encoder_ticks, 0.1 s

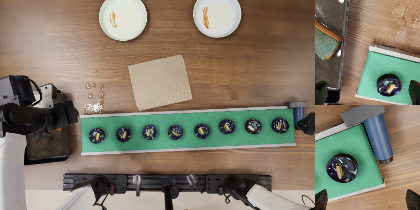R joints -45 100 81 -71 0 -28, 224 -473 124, 0 0 -100, -29 -96 0, 83. L joints 18 91 72 -73 -1 1, 255 333 138, -1 0 -100, 31 -95 0, 82. Camera 288 32 749, 1 0 -100, 0 -100 0
1534,3187,2965,1243,2048,1724,83,2252,3080,2872,1218,2041,2055,82

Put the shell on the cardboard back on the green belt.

done
